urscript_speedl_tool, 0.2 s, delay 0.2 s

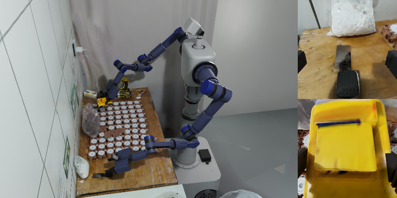R -326 1129 1631, -52 83 -19, -32 2 95, 65. L -237 1202 1063, -89 45 5, 6 1 100, 81. Camera 1291, 0 56 83, 100 0 0

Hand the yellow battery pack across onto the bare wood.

speedl(in_tool([-0.113, -0.290, -0.127, 0.40, -0.23, -1.33]), a=5) # right
rq_move(181) # right
speedl(in_tool([0.000, 0.000, 0.000, 0.00, 0.00, 0.00]), a=5) # left
rq_move(0) # left
